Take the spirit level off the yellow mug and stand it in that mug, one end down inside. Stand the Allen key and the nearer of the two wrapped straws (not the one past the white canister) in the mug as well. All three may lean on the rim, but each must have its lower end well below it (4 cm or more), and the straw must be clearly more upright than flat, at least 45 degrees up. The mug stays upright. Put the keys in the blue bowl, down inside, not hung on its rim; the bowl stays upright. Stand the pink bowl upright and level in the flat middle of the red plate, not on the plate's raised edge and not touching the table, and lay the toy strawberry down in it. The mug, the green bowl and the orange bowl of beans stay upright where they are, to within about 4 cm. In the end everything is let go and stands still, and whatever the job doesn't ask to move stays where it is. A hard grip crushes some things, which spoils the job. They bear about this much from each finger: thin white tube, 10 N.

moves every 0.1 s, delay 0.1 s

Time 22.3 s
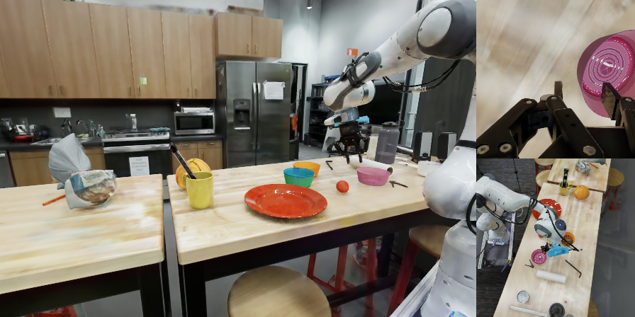C514 R623564482518597484574476438044e624465379

R500495503500496501500
R500495504500496501500
R500495504500496501500
R501495505500496501500
R501495504501497501500
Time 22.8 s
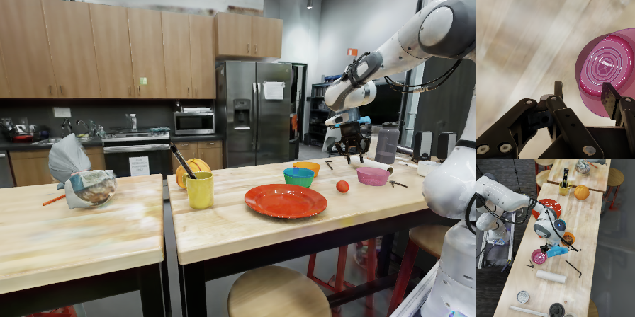C514 R623564481518597484575476438044e624465378

R501496504
R501497503
R501498502
R500499502
hold
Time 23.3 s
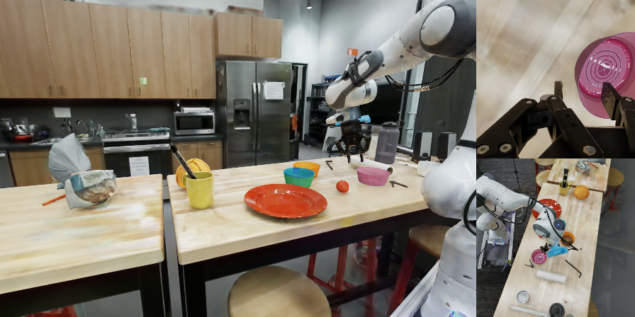C514 R624563482517597485577477440044e624465377

hold
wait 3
R501507499499500500484
R503513497499500500484
R505524494499500500484
R506533492
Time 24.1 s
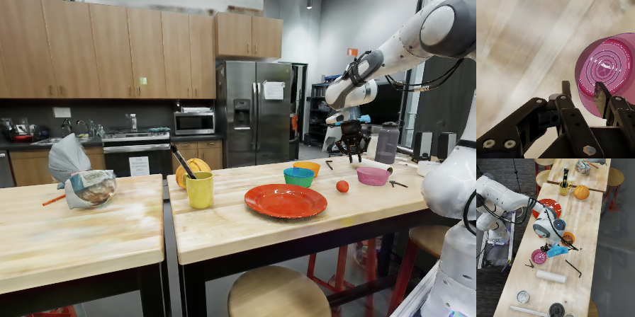C514 R624564482517597485577477440029e624465377

R507536492
R506534493
R506526495
R505519497
R504512499
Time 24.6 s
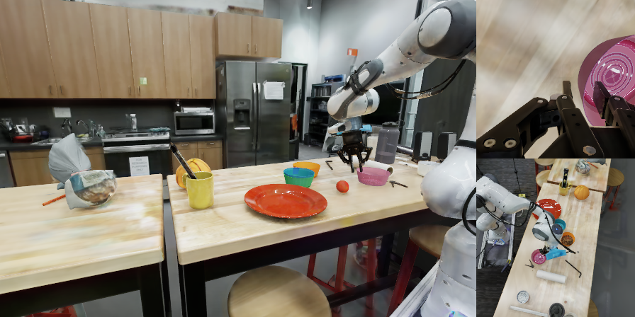C514 R625573480516597485577478440028e624465379

R504508499
R503506500500500499472
R503506500500500499472
R503506500500500499473
R503506500500500499488
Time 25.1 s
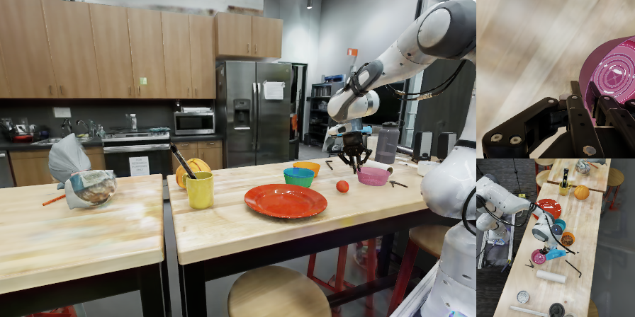C514 R625574480516597485577478440007e624465379

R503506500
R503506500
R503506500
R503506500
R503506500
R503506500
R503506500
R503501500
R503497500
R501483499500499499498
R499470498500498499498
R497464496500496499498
